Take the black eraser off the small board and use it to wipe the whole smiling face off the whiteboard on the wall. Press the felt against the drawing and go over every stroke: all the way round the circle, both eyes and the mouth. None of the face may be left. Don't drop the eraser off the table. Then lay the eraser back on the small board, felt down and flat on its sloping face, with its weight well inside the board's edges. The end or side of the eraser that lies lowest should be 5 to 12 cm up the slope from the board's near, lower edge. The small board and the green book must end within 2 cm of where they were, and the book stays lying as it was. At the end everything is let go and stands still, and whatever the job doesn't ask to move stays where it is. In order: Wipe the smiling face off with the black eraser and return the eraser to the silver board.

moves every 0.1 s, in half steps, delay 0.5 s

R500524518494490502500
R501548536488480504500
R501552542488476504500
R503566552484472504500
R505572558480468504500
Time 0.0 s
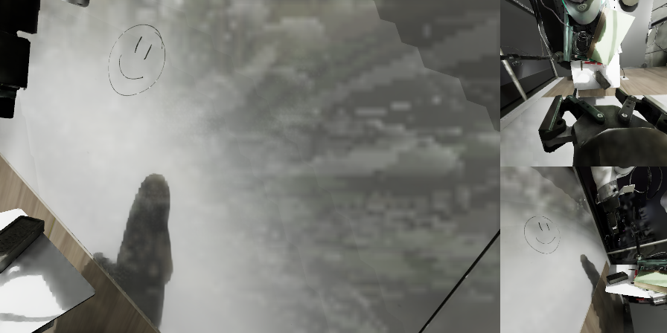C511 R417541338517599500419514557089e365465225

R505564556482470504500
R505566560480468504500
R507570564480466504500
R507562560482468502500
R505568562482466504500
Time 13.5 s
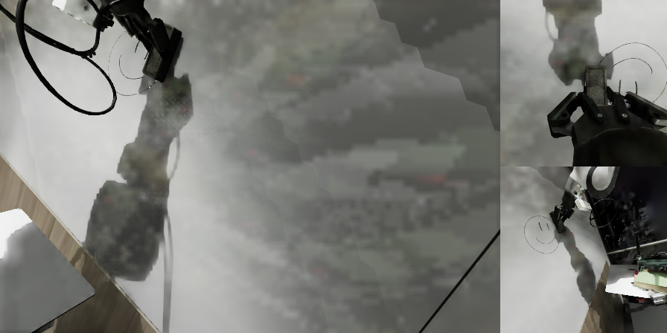C511 R434493412542545579412499547049e366450261

R455494557
R428492568
R406488578
R398484576500496506490
R402482574
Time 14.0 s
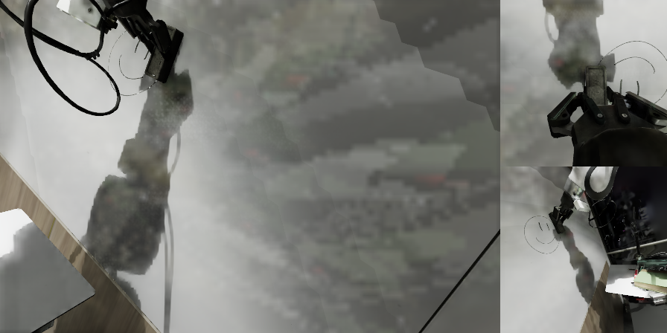C511 R435493414542545579412500547049e366450263

R410482572
R416482570
R418484570
R418482572
R416482570
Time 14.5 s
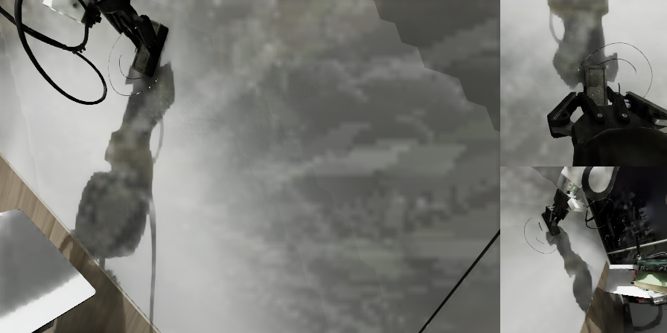C511 R421494421542545579411502546049e359452266

R414482570
R420500568
R424518570502504504490e467524555
R428544574504504504490
R445564557502504504490e459532561
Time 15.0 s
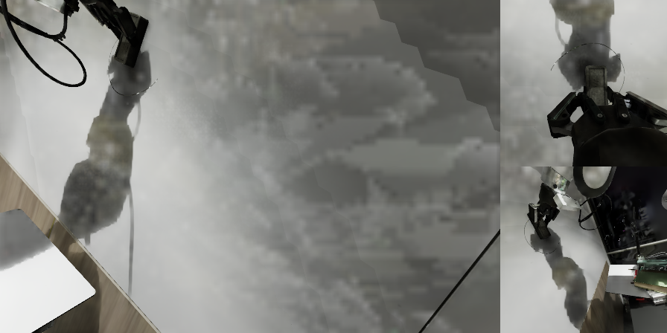C511 R407494429541545579411502545049e353455270

R451590561504504504490e456536575
R473598547504506504490
R515584524506504502490
R544572507506504502490e487518548
R570566500506504504490
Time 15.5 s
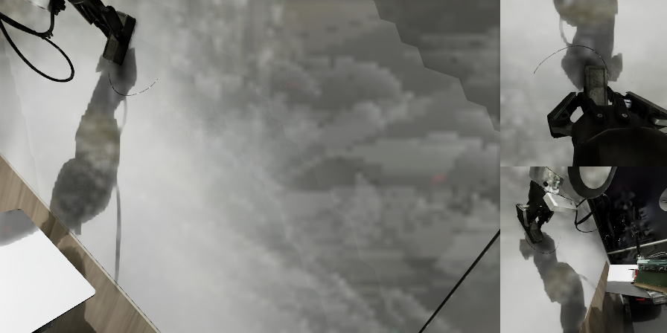C511 R395498435540546579410502544049e348458274

R590548484506504504490e517494536
R606536478506502504490
R617522467502504504490
R623502461502504504490e556464513
R637498455504502504490
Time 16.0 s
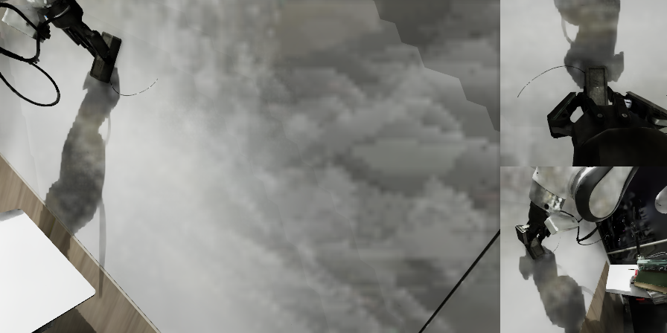C511 R391513438541546579411503545049e342462281

R639490447504502506490e580450502
R653492440504500506490
R633498449500498508490
R609500461500496506490e596448504
R609496463500496506490
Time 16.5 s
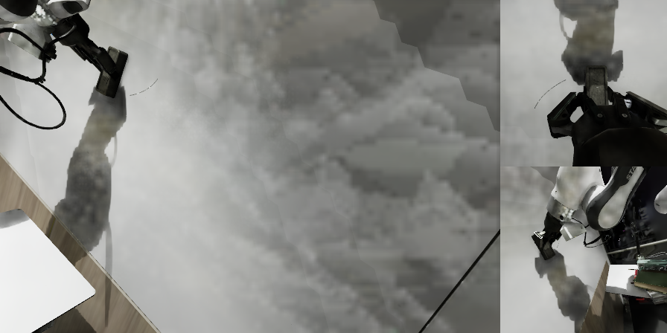C511 R400519433542546579411503546049e343462283

R603500466500496506490
R570498478500496506490
R563492467500494504490e568470484
R565496454500494504490
R539510457500494506490
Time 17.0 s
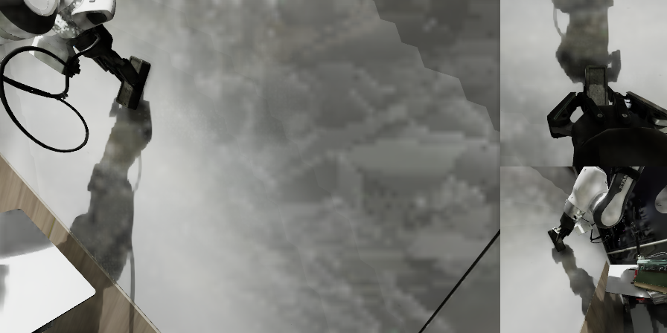C511 R423518422544544578412502548050e352456282

R508516480500494508490
R490514486500494506490
R488508488500494504490
R492506488502494502490
R496506488
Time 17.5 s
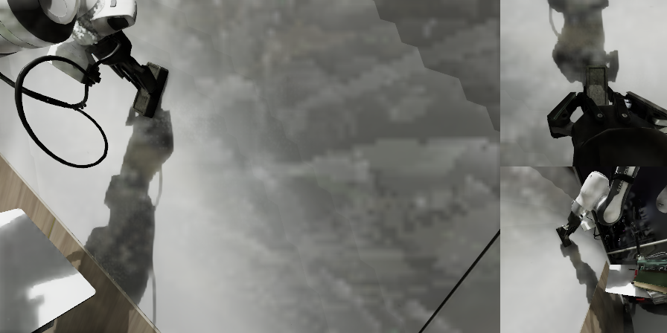C511 R437517414545544578413503549049e360452280

R498506490
R496506492
R496506492
R496506492
R496506498
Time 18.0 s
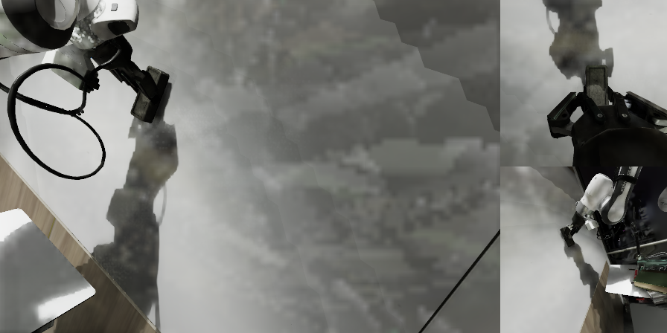C511 R439519410543545578412501548049e363450277

R494504502
R494502508
R496504512
R496504514e516494496
R500500500500500500490
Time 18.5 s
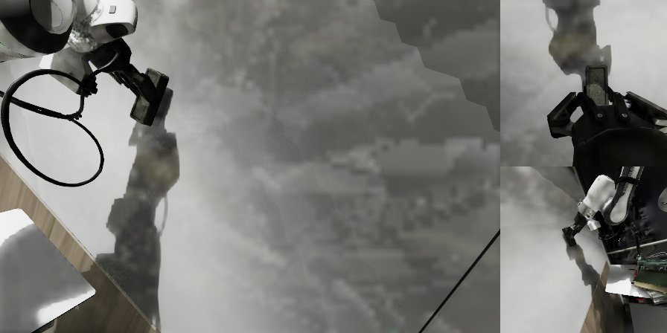C511 R440520407543545578412500548049e364450277

hold
R496500500
R494500502
R496500502
R496500502
R496500502
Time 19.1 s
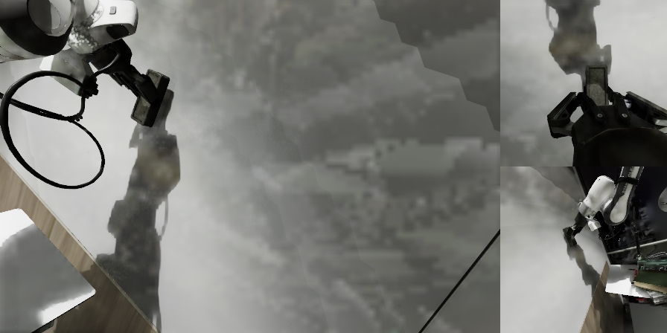C511 R441520407544545578412501548049e364450277

R496500504
R496500502
hold
hold
hold
hold
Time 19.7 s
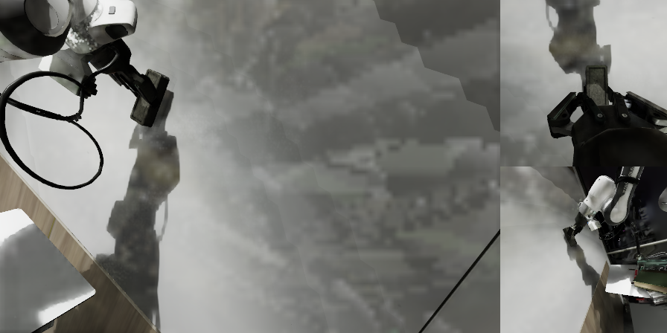C511 R440521406544545578412501548049e364450277

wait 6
R489510476494500502490
R477522451488500504490
R475522453488498504490
R471530439480498506490
R470536429472500511490
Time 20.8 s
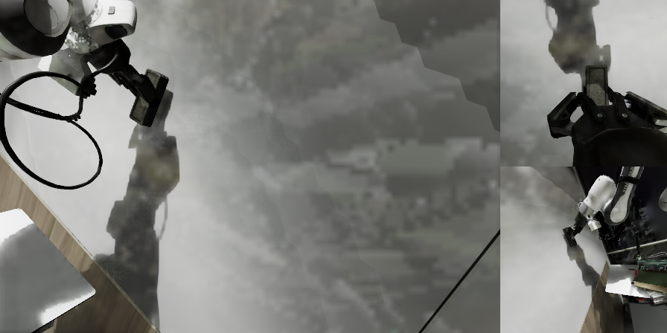C511 R440521407543545578412500548049e365450276

R474530433474500511490
R472534431474500513490
R472542427470500515490
R478538434474500513490
R478544434472500513490
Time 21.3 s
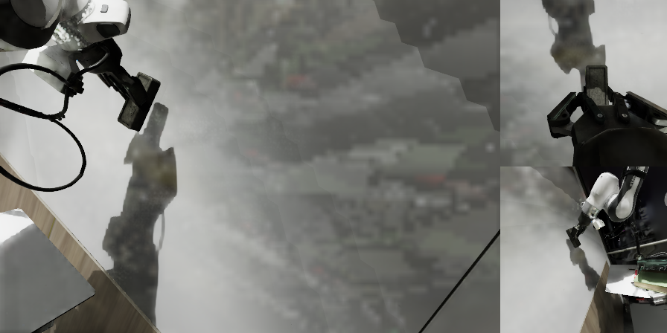C511 R437526400540553575412501547049e367449268

R482550430470498513490
R487544440474500511490
R487548440472498513490
R489556440470500515490
R491548448474500513490
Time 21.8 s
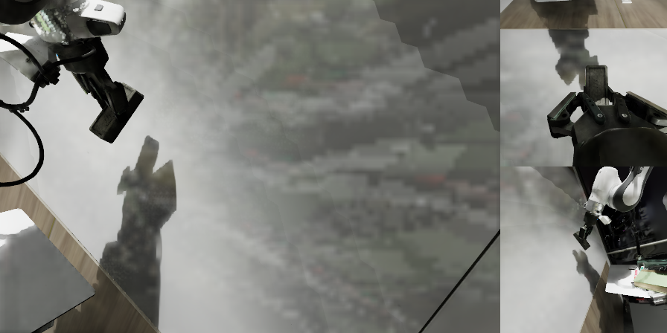C511 R432535389533570563411500547049e376449252

R493552450472500515490
R493560450470500515490e534496505
R495552460474500515490
R497560464472500515490
R499568466468500517490
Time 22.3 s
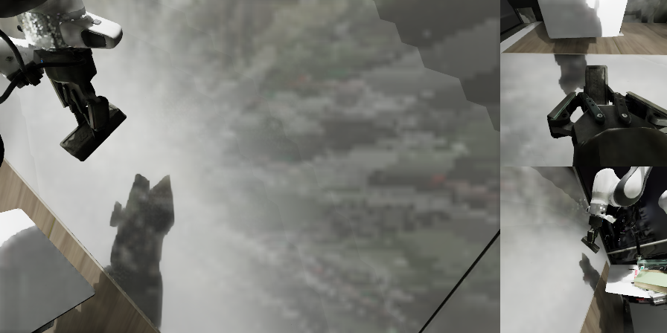C511 R430545380526583549411501546049e382450245

R503558474470500515490
R505562478468500515490
R508568480466500515490
R508560484470500513490
R510566486468500515490
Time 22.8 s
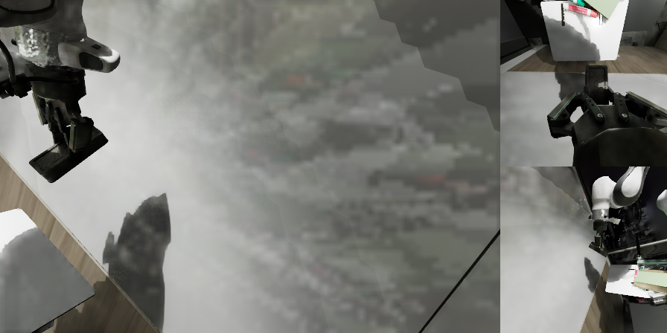C511 R427558369516593532411500545049e388449246

R510574486466500515490
R512562490470500513490
R512570492468502513490
R512578492466502515490
R512566496470502513490
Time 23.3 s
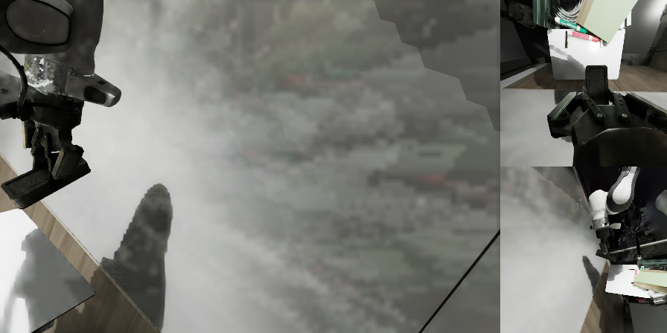C511 R426571362506599513410500543049e393447257

R514574498468500513490
R516578500468500513490
R514570502472500511490
R516568506480502506490
R514560508488502502490
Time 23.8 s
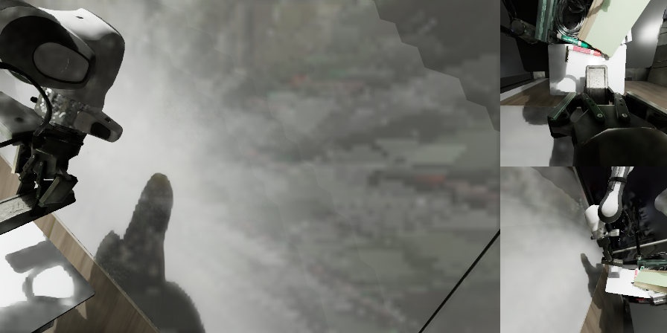C511 R425583358496600496410499543049e397445272

R512550506494502500490
R512540510
R510528512
R508522514
R508520514
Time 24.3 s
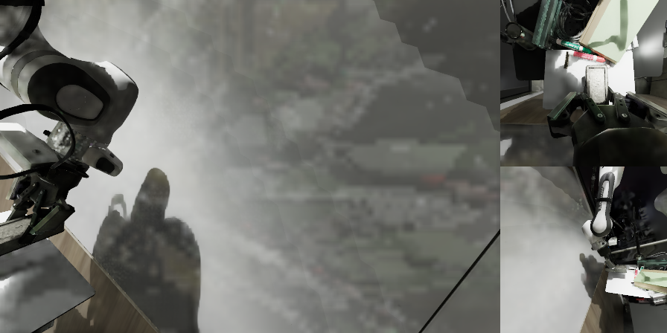C511 R425598356488597478409498542049e400448294

R506518514
R506520514
R506520514
R506518514
R506512514
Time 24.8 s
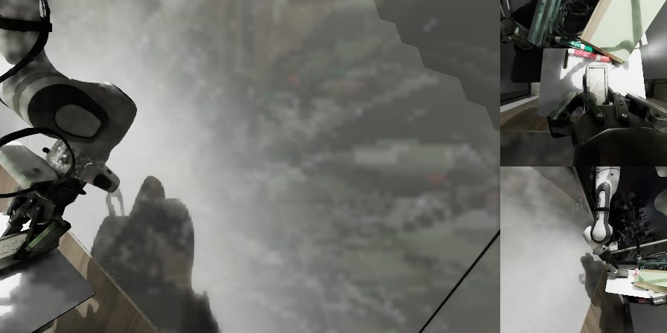C511 R426605355487596475409499542049e401451302

R506506514
R506502514
R506502514
R506502514
R506504512
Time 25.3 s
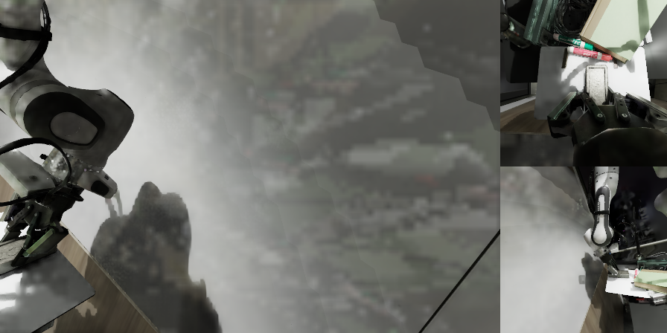C511 R426608355487596475409499542049e401453305

R506504506
R504504504
R504504504
R504504502
R504504502500502498523
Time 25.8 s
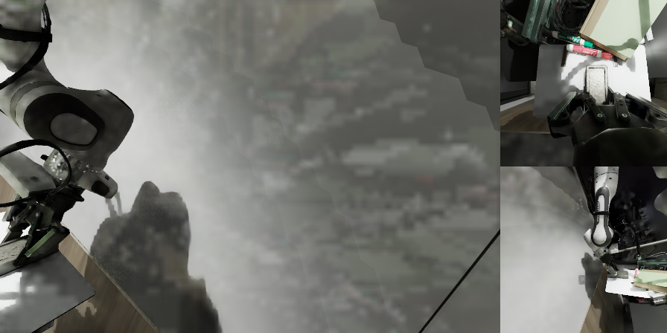C511 R426609356488596476409499542049e401453306

R504504502500502498523
R504502502500502498523
R502502498498502500515
R498498496498502500505
R498496496
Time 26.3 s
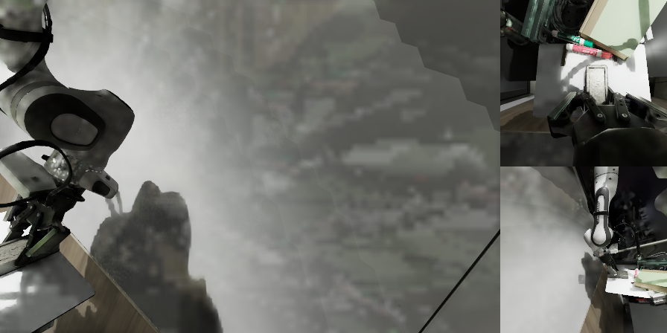C511 R426609356487596476409499542049e401453306

R496494496
R496494496
R498494496
R498494496
R498494496
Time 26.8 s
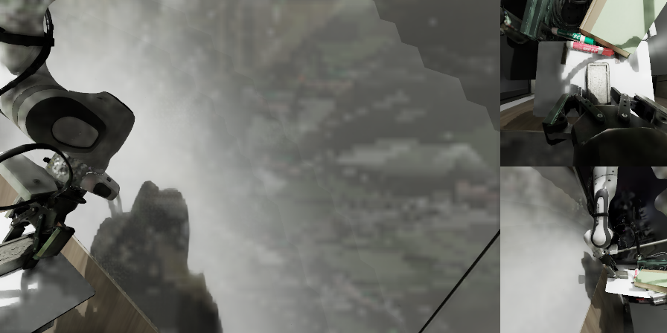C511 R427610357488596476410499543071e402454307

R498494496
R500464500500498502518
R500436504500498502518
R506400510500498500515
R512374512500498498505
R516358512
R516354510
R514396504
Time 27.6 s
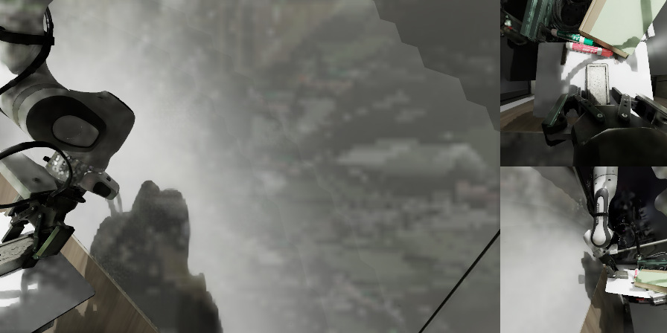C511 R427609357487596476410499543079e401453306

R512442498
R510482492
R510504492
R510510492
R510510492
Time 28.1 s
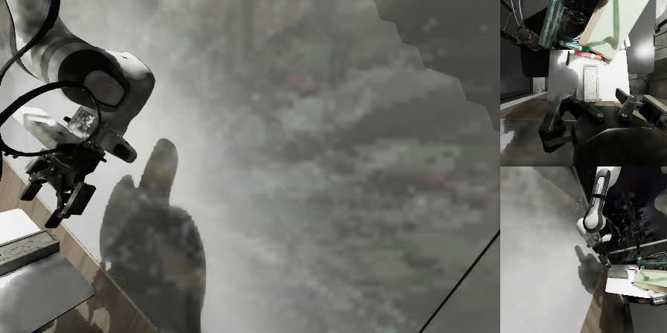C511 R427589360487596476410498543089e400448292

R508510494
R504508498
R502504500
hold
R498500504
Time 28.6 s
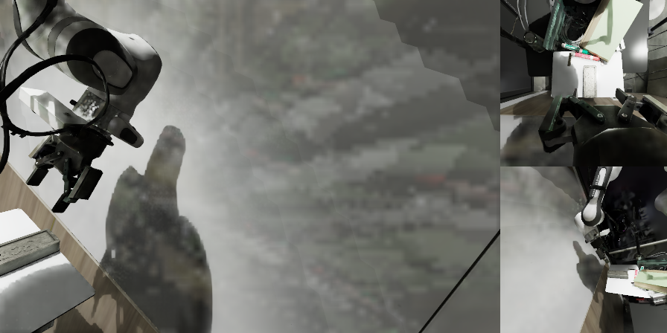C511 R428581360487596477410498543089e399446286

R498498506
R500498506
R500498504
R502498504
R502498504
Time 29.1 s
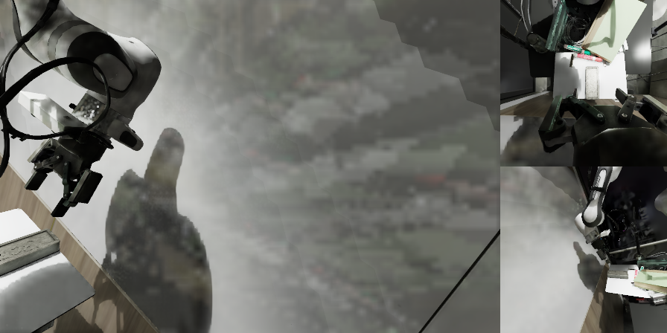C511 R429582359488596475410500543089e399447286

R502498504
hold
hold
hold
hold
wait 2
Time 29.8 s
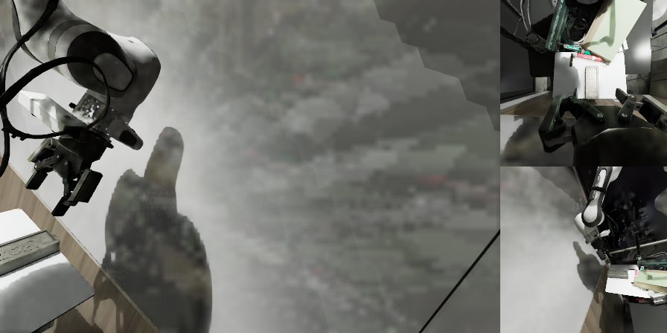C511 R428582360488596475410500543089e399447286

hold
hold
hold
hold
hold
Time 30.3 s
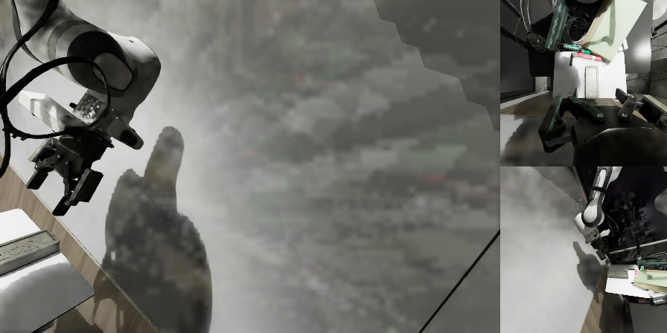C511 R428582360488596476410500543089e399447286

hold
hold
hold
hold
hold
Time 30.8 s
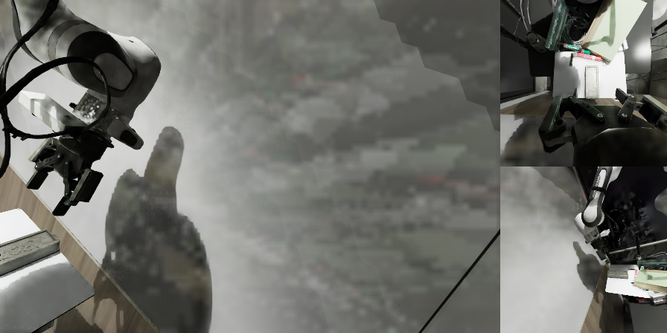C511 R429582360488596476410500543089e399447286

done
